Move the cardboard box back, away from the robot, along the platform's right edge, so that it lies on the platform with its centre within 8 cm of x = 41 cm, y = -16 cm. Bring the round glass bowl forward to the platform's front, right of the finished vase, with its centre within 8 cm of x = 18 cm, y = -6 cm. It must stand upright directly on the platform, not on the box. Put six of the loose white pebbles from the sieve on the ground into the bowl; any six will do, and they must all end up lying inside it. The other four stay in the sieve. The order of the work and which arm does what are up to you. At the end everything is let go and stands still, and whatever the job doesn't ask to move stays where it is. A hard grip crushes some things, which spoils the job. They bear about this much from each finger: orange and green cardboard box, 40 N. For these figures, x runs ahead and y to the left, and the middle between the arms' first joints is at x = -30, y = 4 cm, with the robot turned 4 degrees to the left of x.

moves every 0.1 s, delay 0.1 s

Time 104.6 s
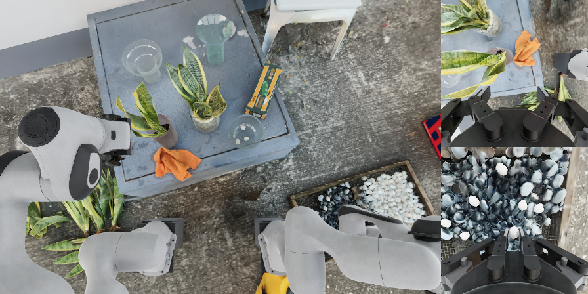C575 R653818220503600501527501404018e634655218 L422671298497598520502520402085e423624166

R450437570498499503490
R447444572497500503490
R448448570497500503490
R449449567498501503490
R450449565
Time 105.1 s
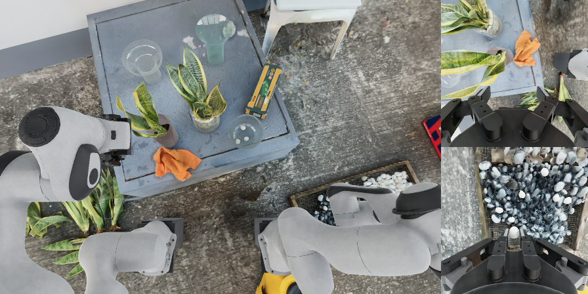C575 R639798248501600502529501404018e617634237 L422671298497598520502520402085e423624166

R449448562
R447447560
R444446558
R442446557
R439447555
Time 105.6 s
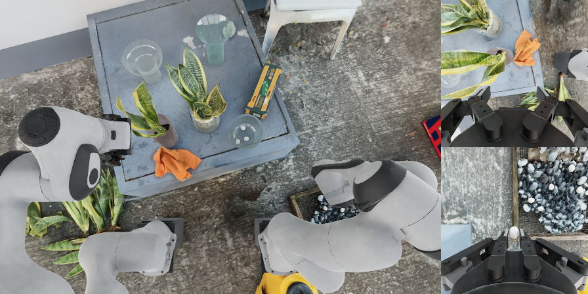C575 R622782275501600500529500404018e591620248 L422671298497598520502520402085e423624166

R436448553
R433449549
R433450545
R433450541
R434450541
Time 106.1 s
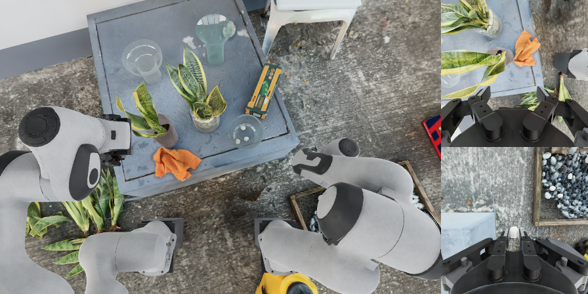C575 R596762300501600501528501404018e569610237 L422671298497598520502520402085e423624166

R432451541
R430452541
R428453538
R427454536
R425454533497499501490
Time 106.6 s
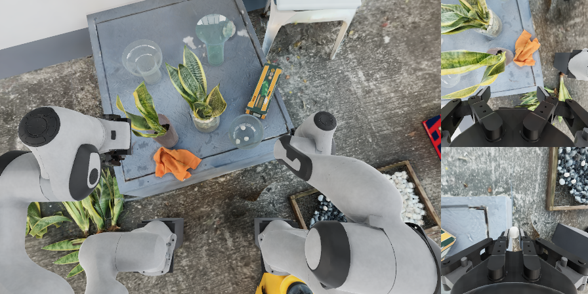C575 R573746316501600502528502404018e563608227 L422671298497598520502520402085e423624166

R423455530
R421455528497500501490
R419456525497500502490
R423462521497501502490
R427469519497501503490
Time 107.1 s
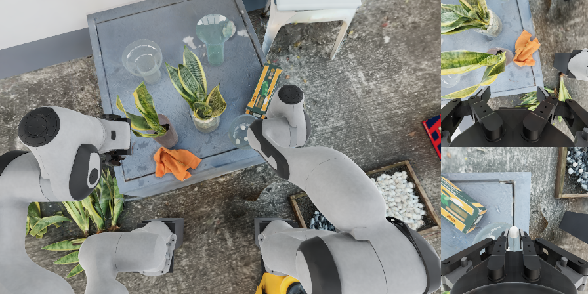C575 R545729329503600503529502404018e558607226 L422671298497598520502520402085e423624166

R440490514496501503490
R452510510496500503490
R467526505495500503490
R478533503495501503490
R485529502496501503490
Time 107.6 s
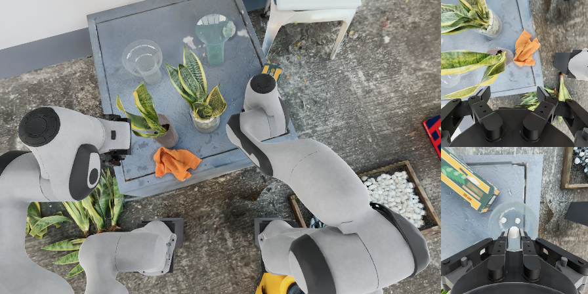C575 R527726334503600503529502404018e555608230 L422671298497598520502520402085e423624166

R489522501497500503490
R490512500498500503490
R491505500
R491501499
R491500499
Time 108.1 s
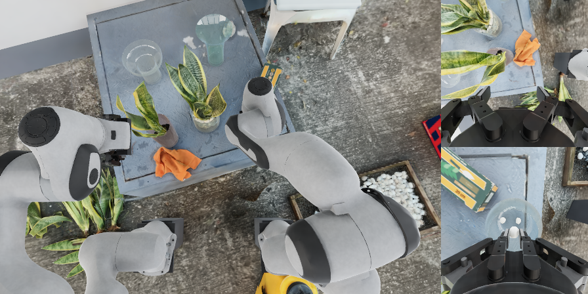C575 R526733334502600501528500404018e555609236 L422671298497598520502520402085e423624166

R491501498
R491501498
R492501498
R493501498
R496501499
hold
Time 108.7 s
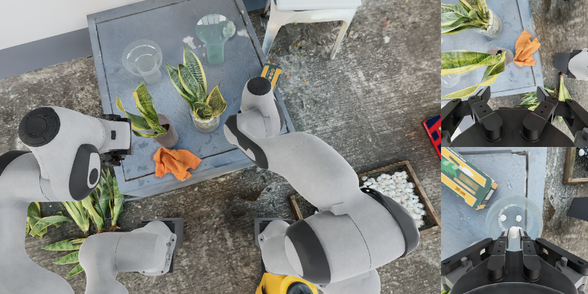C575 R524732334501600501528501404018e554609236 L422671298497598520502520402085e423624166

hold
hold
hold
hold
hold
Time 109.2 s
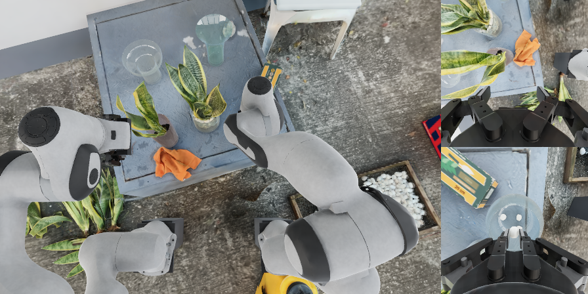C575 R524733334500600500528500404018e554609237 L422671298497598520502520402085e423624166

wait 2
R500507499
R499515499
R499525499
R500531500
R500533501
R501529501
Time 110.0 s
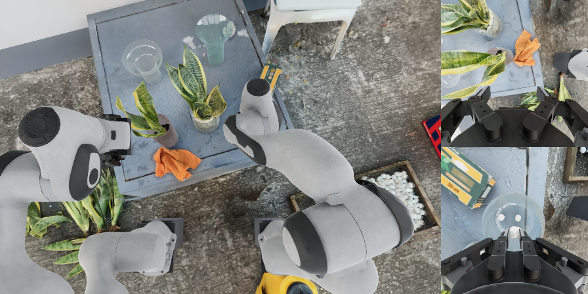C575 R524740334500600498528498404018e554611241 L422671298497598520502520402085e423624166

R501523500
R501518500
R502513500
R502512500503500499490
R502511500503500499490
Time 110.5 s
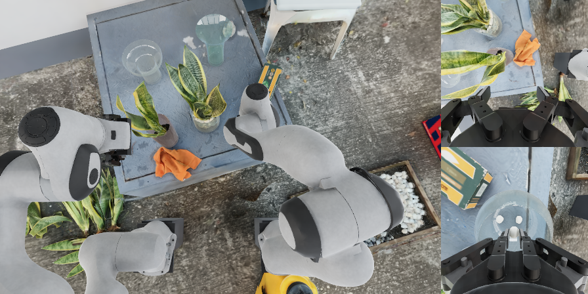C575 R523746334499600497528498404018e553612246 L422671298497598520502520402085e423624166

R502511500503500498490
R502512499503500498490
R502509500503500498490
R503506500503500498490
R503504500503500498490
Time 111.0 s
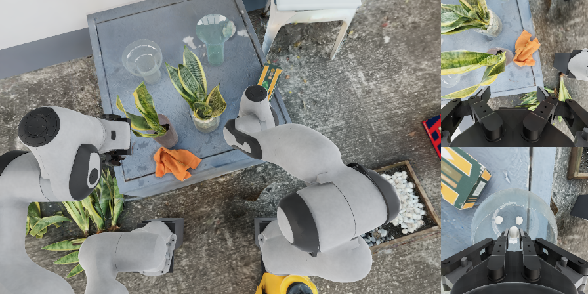C575 R523749334499600497528497404018e552613248 L422671298497598520502520402085e423624166

R503502500503500498490
R503501501503500498490
R503501501503500498490
R503502500503500498490
R503501498
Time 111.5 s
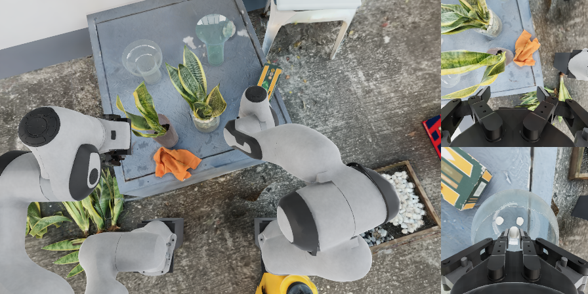C575 R523750334500600498528498404018e552613248 L422671298497598520502520402085e423624166

R502501498
hold
R500498500
R500497500
R500497500
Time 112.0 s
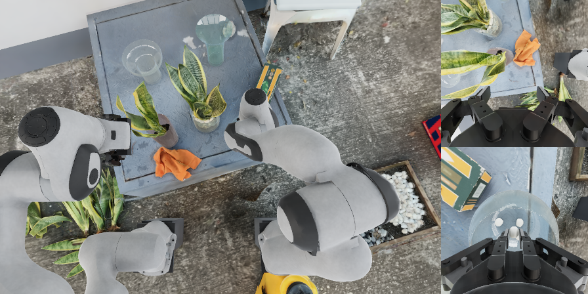C575 R524751334501600500528500404018e552613248 L422671298497598520502520402085e423624166

R500497500
R500497500
R500497500
R500498499
hold
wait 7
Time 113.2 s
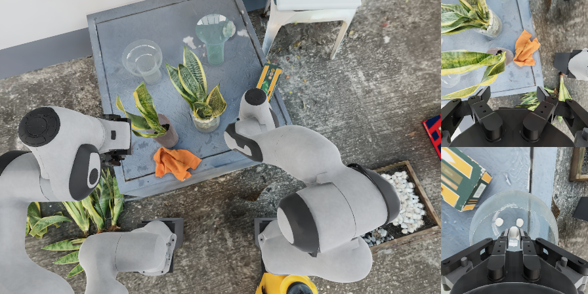C575 R524750334501600500528500404018e552613248 L422671298497598520502520402085e423624166

hold
R500500500500500500514
R500500500500500500506
R500500500500500500506
hold
hold
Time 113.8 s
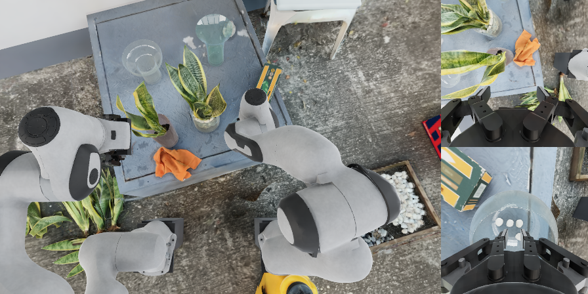C575 R524750334501600500528500404025e552613248 L422671298497598520502520402085e423624166

hold
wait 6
R500489500
R500478500
R500454500
R500435500
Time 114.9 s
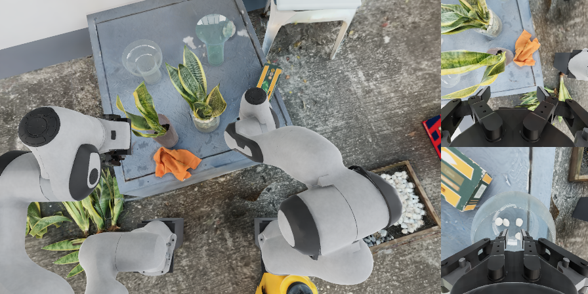C575 R524748334501600500528500404025e553612245 L422671298497598520502520402085e423624166

R505430499
R510435497
R521460492499504503500
R532483489498509504500
R547513484498513505500
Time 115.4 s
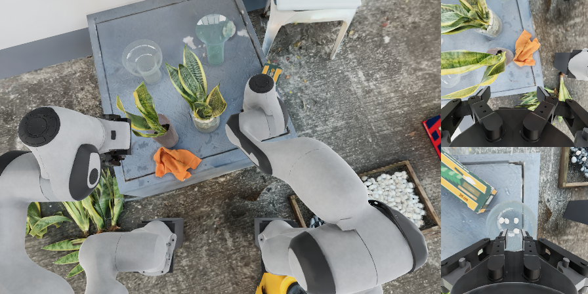C575 R530724332504600501524500403025e556608230 L422671298497598520502520402085e423624166

R558535479497516505500
R565547474498517505500
R567552471500518505500
R566552469500518505500
R564551468501518505500
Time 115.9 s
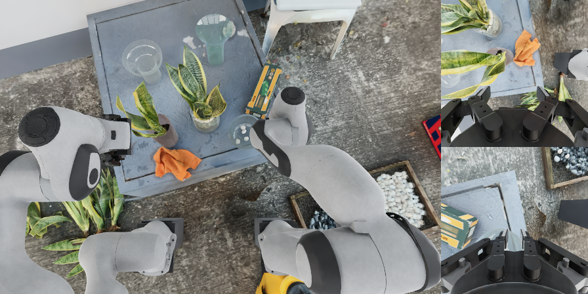C575 R553737323502600497505497400025e559608228 L422671298497598520502520402085e423624166

R563551467501518504500
R563552466501518504500
R563553464500518503500
R563554463500518503500
R563555461500518503500
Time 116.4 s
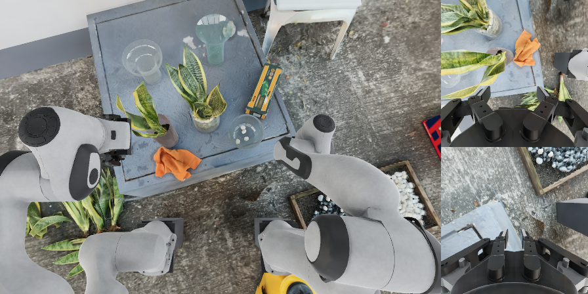C575 R580756306499600496478496403025e565609233 L422671298497598520502520402085e423624166

R564555458500518502500
R564556455500517501500
R565556452499517500500
R564556449499517500500
R563556447498516500500
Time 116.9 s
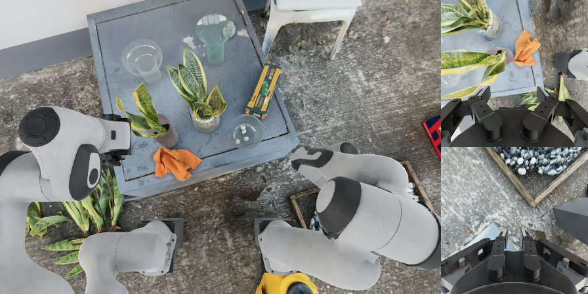C575 R601772290495600497458495410025e573613244 L422671298497598520502520402085e423624166

R561556446498516500500
R560556446498516500500
R559557446499517500500
R557558444499517501500
R554560445499517501500
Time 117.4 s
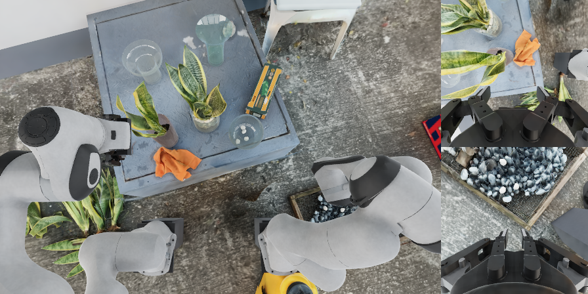C575 R624789265494600496437493422025e597625250 L422671298497598520502520402085e423624166

R551562447499517501500
R541566460500513500500
R531570471500509500500
R519564486500504500500
R512557496
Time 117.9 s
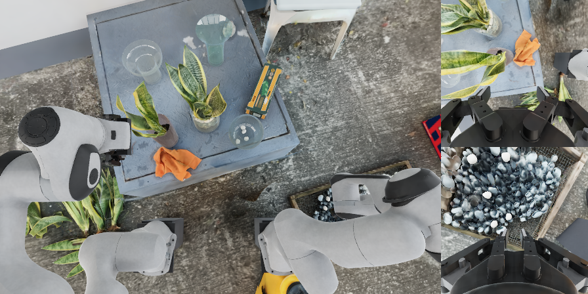C575 R638806248491600496425491434025e619639245 L422671298497598520502520402085e423624166

R508544502
R507533504
R507522503
R507515501
R506511500
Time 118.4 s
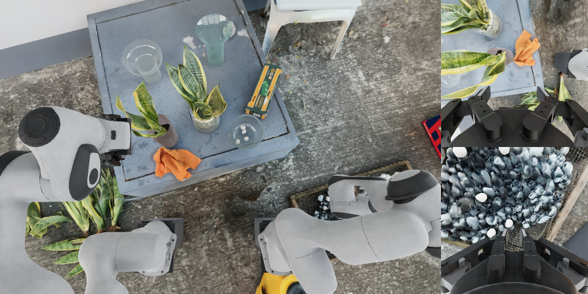C575 R638817248490599495425490435025e627651246 L422671298497598520502520402085e423624166

R506510500
R504510499
R502509499
R501506499
R501503500
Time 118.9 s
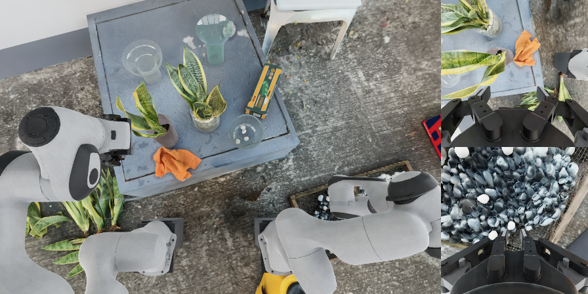C575 R640819248492600496425491434025e628653245 L422671298497598520502520402085e423624166

hold
R500497501
R500497501
R499497500
R499497500
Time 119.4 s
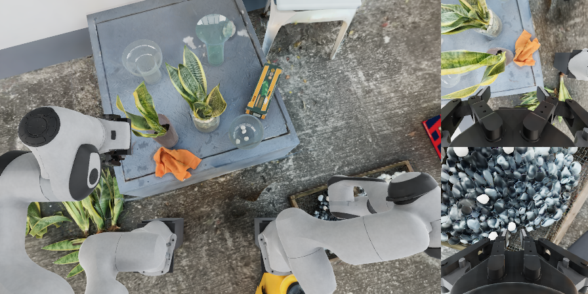C575 R640820248492600496425491434025e629655245 L422671298497598520502520402085e423624166

R499497500
R499497500
R499497500
R499497500
R499497500
R499497499
R499497499
R499497499
R498498499
R498499499
R499499500
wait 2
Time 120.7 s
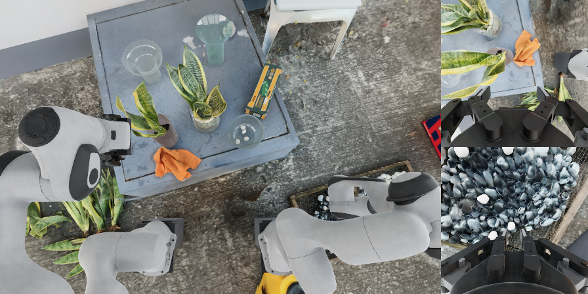C575 R640819248492600496425491434025e629654245 L422671298497598520502520402085e423624166

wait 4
R500508500500501500514
R500515500500501500514
R500521501500501500512
R500527501
R501530502
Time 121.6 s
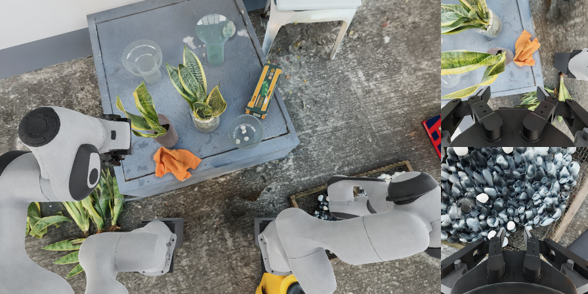C575 R639820248491600496426491434038e629655245 L422671298497598520502520402085e423624166

R503527502
R504526502
R505523502
R505522502
R505522502
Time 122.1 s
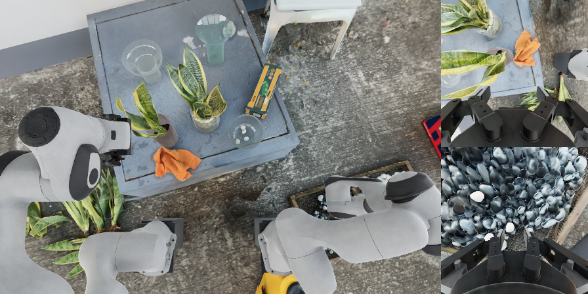C575 R638825248491599495426490434038e631660246 L422671298497598520502520402085e423624166

R505522502
R505521502
R505519501
R504516501
R504514501
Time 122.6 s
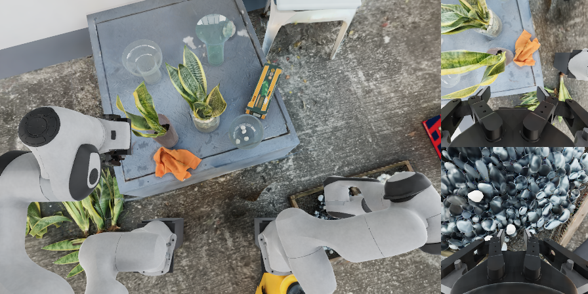C575 R639829248491599495426490434038e632663246 L422671298497598520502520402085e423624166

R504512501
R505512501
R505512501
R504511501
R502509501
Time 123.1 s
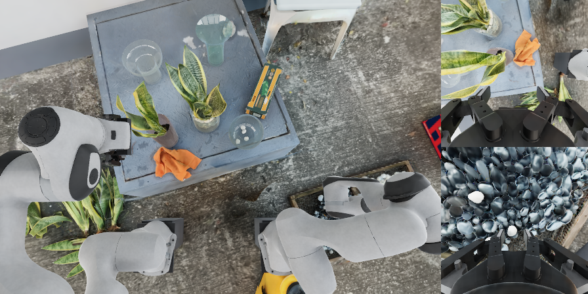C575 R640830248492600495425491434038e633665246 L422671298497598520502520402085e423624166

R500505501
R500501502
R500498502
R500496502
R500496501
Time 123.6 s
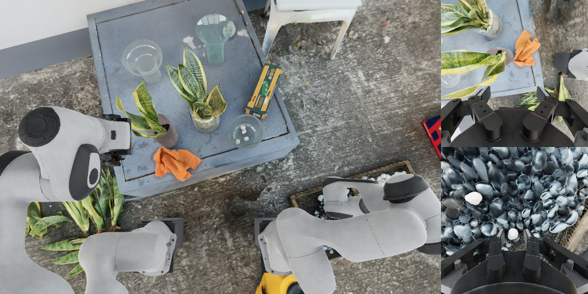C575 R640833248492600496425491435038e634667245 L422671298497598520502520402085e423624166

R500496500
R500496499
R500496499
R500496499
R500497499
R499497499
R498497499
R497498498
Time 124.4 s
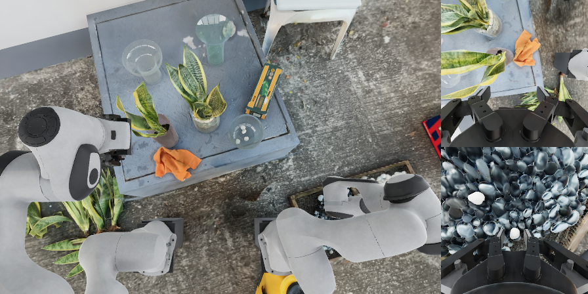C575 R640832249493600496425492435038e634667245 L422671298497598520502520402085e423624166

R497498498
R498499499
hold
hold
hold
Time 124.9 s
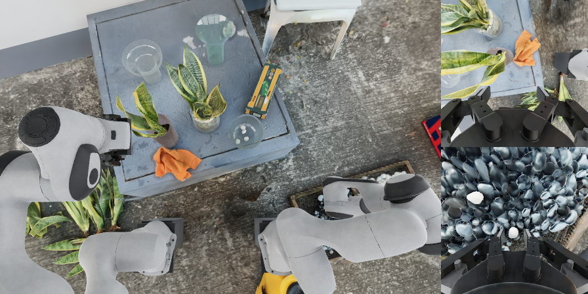C575 R640832248492600496425492435038e634666245 L422671298497598520502520402085e423624166

hold
R500500500500500500462
R500500500500500500462
R500500500500500500464
R500500500500500500480
R500500500500500500482
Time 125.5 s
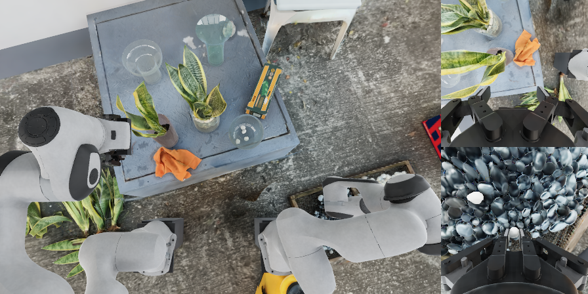C575 R640832248492600496425492435018e633666245 L422671298497598520502520402085e423624166

R500500500500500500482
R500500500500500500482
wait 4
R500489500
R500478500
R495455505
R491436511
R479425526500500499490
R468422540
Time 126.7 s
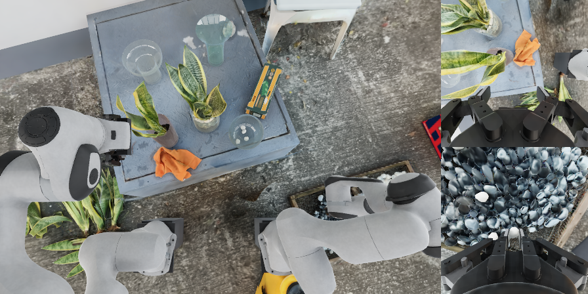C575 R639819251493600497425492434018e626654247 L422671298497598520502520402085e423624166

R455427552
R447435560500501499490
R445441562
R445445560500501498490
R446446557
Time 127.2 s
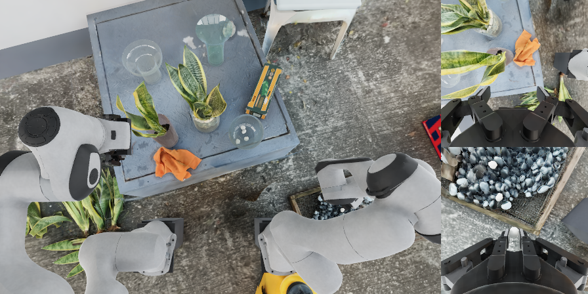C575 R621795273493600497426493433018e601631255 L422671298497598520502520402085e423624166

R447446555
R446445553501502498490
R445444553501502498490
R443444550
R442445548502501498490
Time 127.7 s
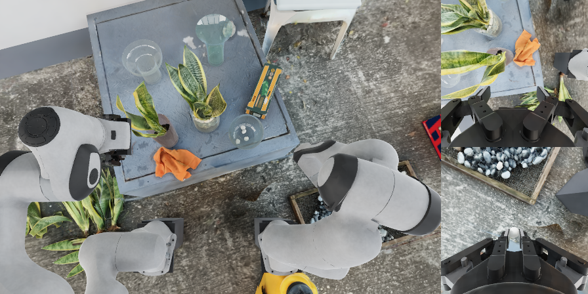C575 R602778292495600496426494433018e574617254 L422671298497598520502520402085e423624166

R441445546
R440446544
R440446543
R440445544502501499490
R439445546
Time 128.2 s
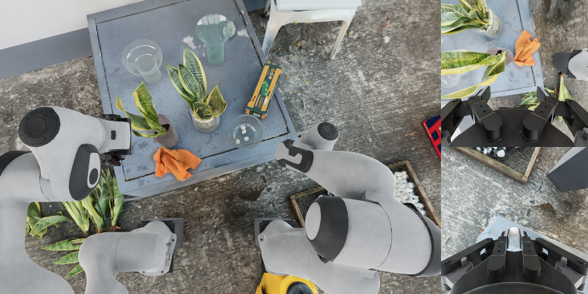C575 R578759308497600497425496434018e565609236 L422671298497598520502520402085e423624166

R437446546
R434447544
R433448542501500498490
R431449540
R430449538
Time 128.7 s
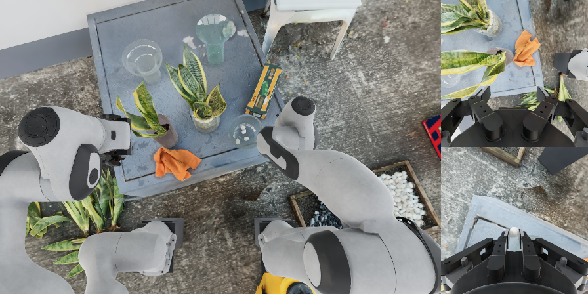C575 R550736323498600499425498434018e562607226 L422671298497598520502520402085e423624166

R435457534500500498490
R440464530
R452486525
R462505522500500498490
R475523518
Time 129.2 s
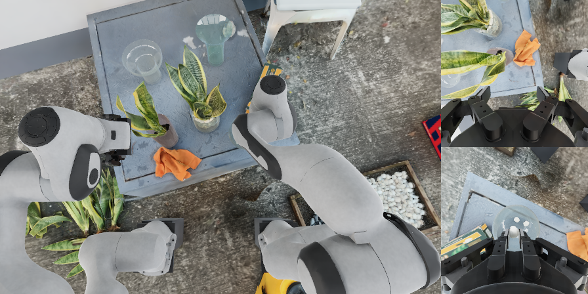C575 R529723330499600500425500434018e558608227 L422671298497598520502520402085e423624166

R483533516
R489531516
R491525516
R492515515
R492508514
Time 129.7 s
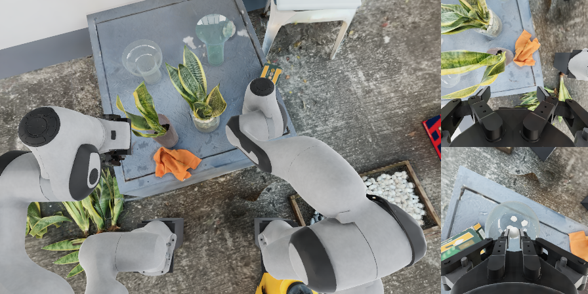C575 R527732331501600498425499434018e556608233 L422671298497598520502520402085e423624166

R492504514
R492502514
R492503513
R492503513
R493504511
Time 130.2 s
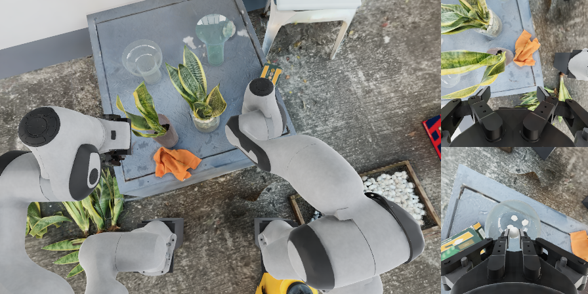C575 R526732332500600499425500434018e555609234 L422671298497598520502520402085e423624166

R495504508
R497504505
R499502502
hold
R501498499
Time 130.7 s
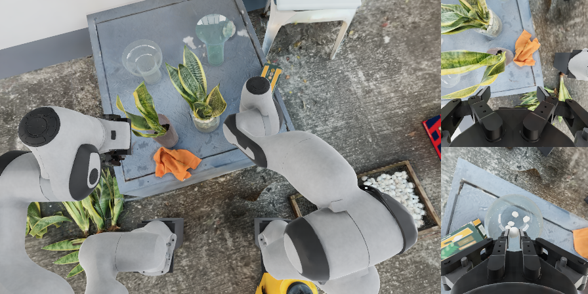C575 R524733335501600499425500434018e554609237 L422671298497598520502520402085e423624166

R501497499
R501497498
R501498498
R501498498
R501498498
R501498498
R501498498
R501498498
R501498498
R501499497
R501500497
R501501497
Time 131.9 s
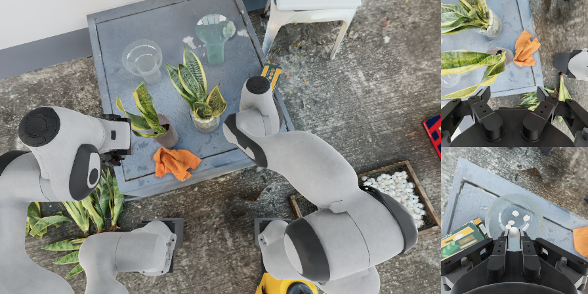C575 R524733335500600500425500434018e554609237 L422671298497598520502520402085e423624166

R501501497
R501501498
hold
hold
hold
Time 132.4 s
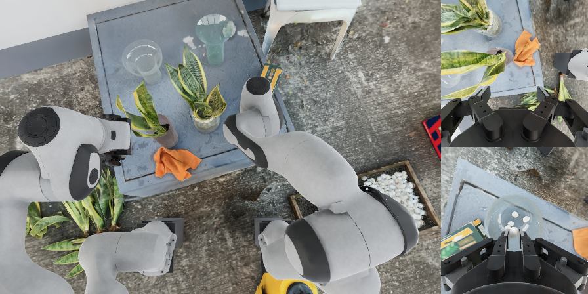C575 R525733334501600500425500434018e554609237 L422671298497598520502520402085e423624166

hold
R500507500
R500515500
R500526501
R499532503
R498535506
R498533507
R498529508
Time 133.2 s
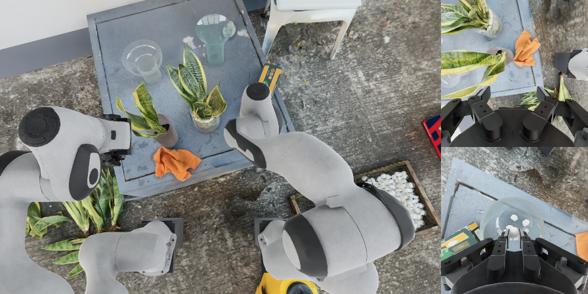C575 R525740332501600499425500434018e553610239 L422671298497598520502520402085e423624166

R497524508
R497521508
R497518508
R497518507
R498518507
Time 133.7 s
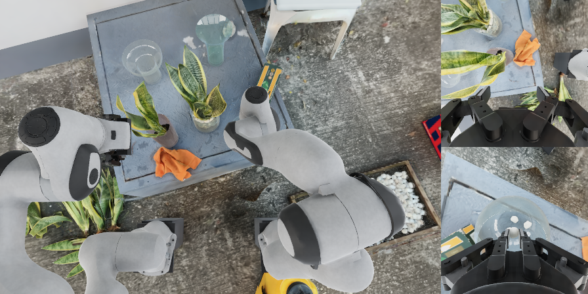C575 R525746333501600499425500434018e552612243 L422671298497598520502520402085e423624166

R498518507
R498515506
R497512506
R497510507
R497508507
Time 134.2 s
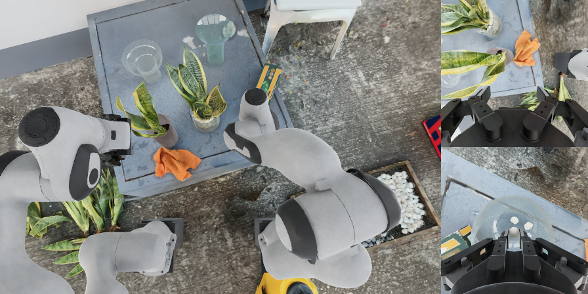C575 R525748333501600499425500434018e551612245 L422671298497598520502520402085e423624166

R497508507
R497508507
R498508506
R498506505
R498503504
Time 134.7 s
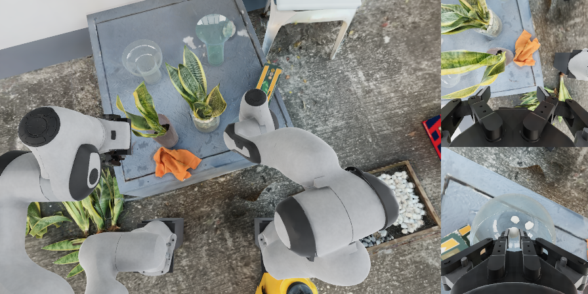C575 R525750334501600500425501434018e551613246 L422671298497598520502520402085e423624166

R498500504
R498498503
R499498501
hold
R500499498
